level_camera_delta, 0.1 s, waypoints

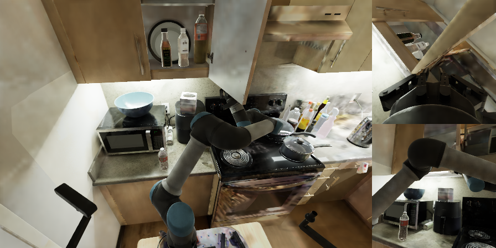R 235 333 902, -38 -70 61, 69 -65 -32, 30. Camera 935, 0 58 81, 100 0 0

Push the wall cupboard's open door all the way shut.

R483496492501501499501
